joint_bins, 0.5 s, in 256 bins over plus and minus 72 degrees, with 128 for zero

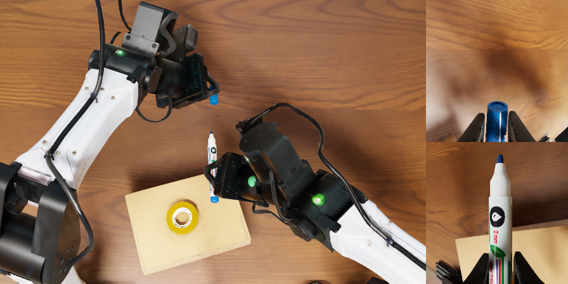R joints 43 73 46 -21 -13 55, 230 14 163, 33 60 -73, 2 -78 -63, 15. L joints -20 104 80 -39 33 -34, 383 19 167, 20 -63 -75, 1 -76 64, 15. Camera 24 36 908, 33 -3 -94, 0 -100 3

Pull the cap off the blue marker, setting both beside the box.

128 127 128 127 128 127 0 128 127 127 128 127 128 0
